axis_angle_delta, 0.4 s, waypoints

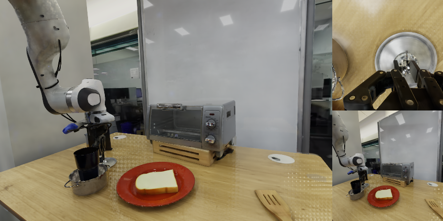R 562 118 31, 0 0 -100, 81 59 0, 26. Camera 80 -468 326, 88 45 -14, 45 -89 -6

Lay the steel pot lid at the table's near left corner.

position: 0.6 0.2 -0.7; rotation: -0.35 -0.62 -0.70 0.3; gripper: 2.6
